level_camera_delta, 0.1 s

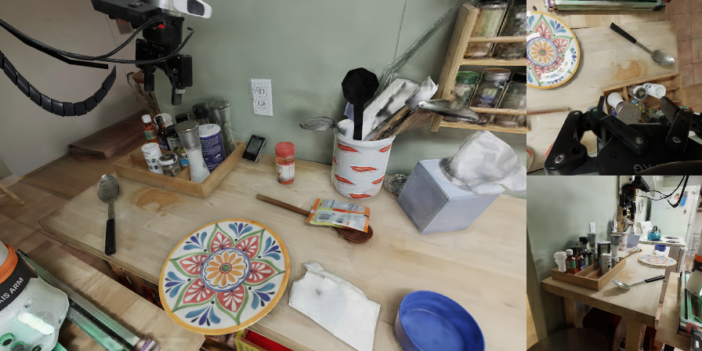R -238 172 565, -29 96 -7, -79 -20 58, 88. Camera 469, -5 58 82, 100 8 0

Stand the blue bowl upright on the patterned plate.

R502502498500503499461
